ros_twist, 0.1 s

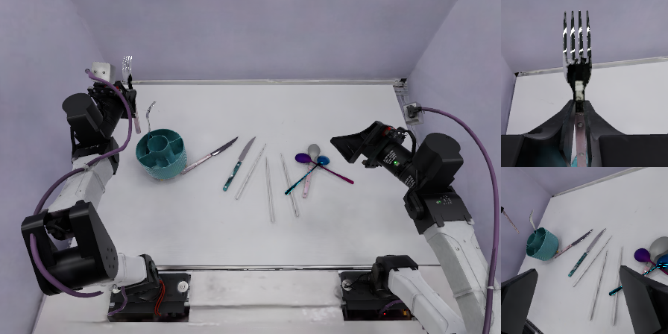R 284 -193 287, 84 52 -16, 33 -73 -60, 90. L 456 358 276, 99 -15 -4, -15 -99 3, 12. Camera -110 43 857, 50 -1 -87, -1 -100 0

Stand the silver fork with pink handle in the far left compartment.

right_twist: {linear: {x: 0.000, y: 0.000, z: 0.000}, angular: {x: 0.00, y: 0.00, z: 0.00}}
right_gripper: {position: 0.090}
left_twist: {linear: {x: -0.010, y: -0.006, z: -0.092}, angular: {x: 0.00, y: 0.00, z: 0.00}}
left_gripper: {position: 0.000}
